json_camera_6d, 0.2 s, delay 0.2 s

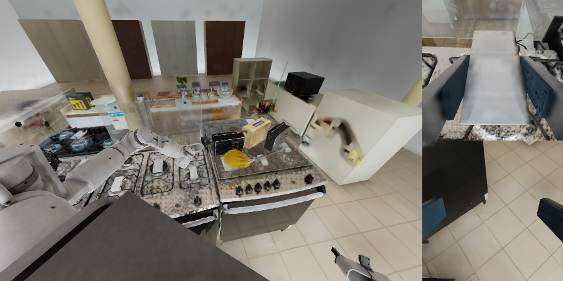R 606 516 629, 34 17 93, 89 28 -37, 94. L -170 48 1069, -19 -2 98, 97 -14 19, 44. Base. Head 28 38. Camera 771, 0 -80 -60
{"right": {"position": [0.606, 0.516, 0.629], "rotation": [0.321, -0.945, 0.058, 0.886, 0.278, -0.372], "gripper": 0.094}, "left": {"position": [-0.170, 0.048, 1.069], "rotation": [-0.128, -0.990, -0.050, 0.973, -0.136, 0.186], "gripper": 0.044}, "base": [0.000, 0.000, 0.000], "head": [0.487, 0.660]}

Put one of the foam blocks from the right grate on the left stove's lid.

{"right": {"position": [0.606, 0.516, 0.629], "rotation": [0.321, -0.945, 0.058, 0.886, 0.277, -0.372], "gripper": 0.094}, "left": {"position": [-0.335, 0.044, 1.073], "rotation": [-0.215, -0.974, -0.074, 0.907, -0.227, 0.355], "gripper": 0.000}, "base": [0.000, 0.000, 0.000], "head": [0.486, 0.660]}
